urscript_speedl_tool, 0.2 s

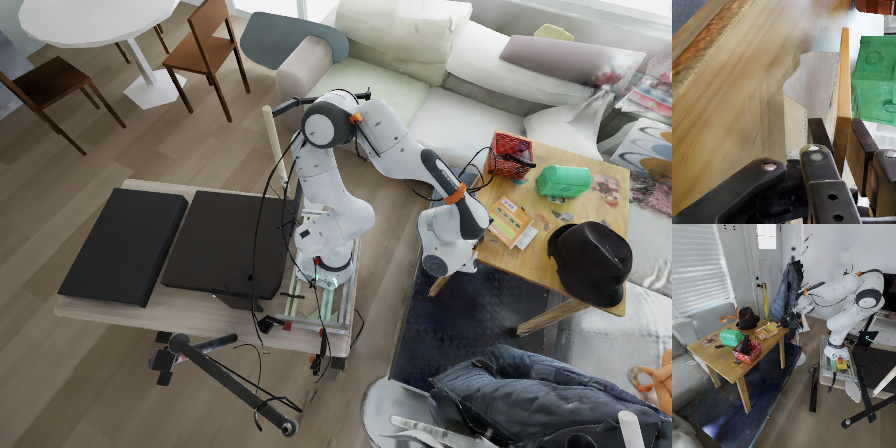R 490 908 496, 69 41 60, 32 -91 25, 14. Camera 1499, 0 88 48, 100 0 0

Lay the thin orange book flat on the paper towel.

speedl(in_tool([0.000, -0.026, 0.004, 0.00, 0.00, 0.00]), a=5)
rq_move(184)
